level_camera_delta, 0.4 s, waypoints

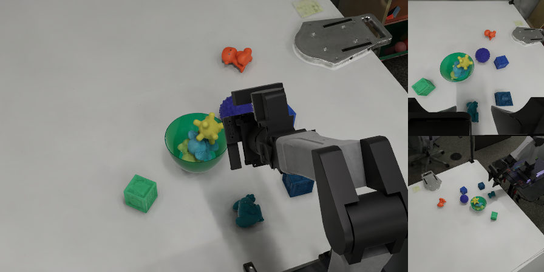R 102 912 708, -18 69 70, 97 0 25, 74. Camera 1105, 0 77 64, 100 0 0

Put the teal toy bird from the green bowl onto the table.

done
